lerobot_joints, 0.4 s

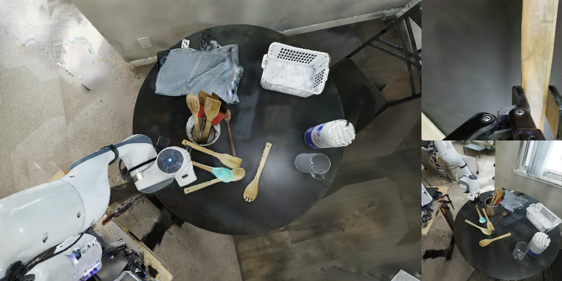R joints 10 34 -14 -126 21 158 49, 532 -56 105, -1 0 -100, 93 37 -1, 18. Camera 620 -129 1005, 6 5 -100, 66 -75 0
{"j1.pos": 10.3, "j2.pos": 34.4, "j3.pos": -13.6, "j4.pos": -126.0, "j5.pos": 20.8, "j6.pos": 157.8, "j7.pos": 48.9, "grip.pos": 21}

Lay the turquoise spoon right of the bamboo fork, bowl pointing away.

{"j1.pos": 2.4, "j2.pos": 34.5, "j3.pos": -12.1, "j4.pos": -124.8, "j5.pos": 17.3, "j6.pos": 157.9, "j7.pos": 34.0, "grip.pos": 0}
